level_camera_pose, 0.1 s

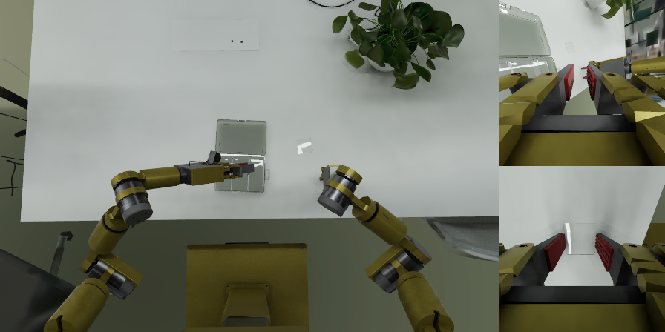R 237 1342 123, 0 100 1, 1 1 -100, 45. L -10 1155 160, 77 61 18, 63 -74 -22, 19. Camera 1356, 0 99 14, 100 0 0
R559836281500600501501501400045 L498789290577561518563426478019

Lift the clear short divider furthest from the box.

R559835281500600501501501400039 L498789290577561518563426478021
